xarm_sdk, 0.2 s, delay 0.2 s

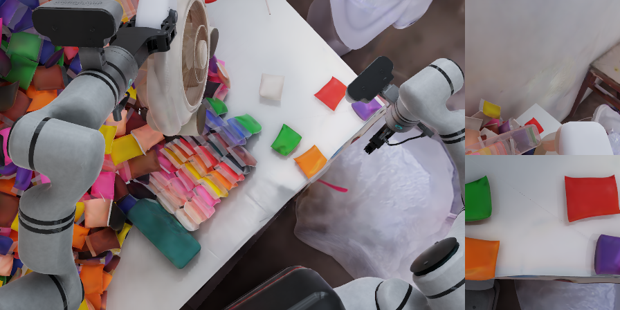R 233 -404 75, -1 0 -100, 23 -97 0, 64. L 524 -83 436, 50 -55 -67, -61 -77 17, 45. Camera 154 5 1223, 18 -11 -98, -53 -85 0
right.set_servo_cartesian([233.4, -404.1, 75.1, 179.8, 0.4, 13.0])
right.set_gripper_position(850)
left.set_servo_cartesian([523.9, -83.2, 436.2, 165.5, -46.6, -28.0])
left.set_gripper_position(595)

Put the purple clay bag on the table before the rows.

right.set_servo_cartesian([248.2, -398.2, 74.9, 179.7, 0.1, -7.7])
left.set_servo_cartesian([523.8, -83.3, 436.2, 165.6, -46.7, -28.0])
left.set_gripper_position(0)
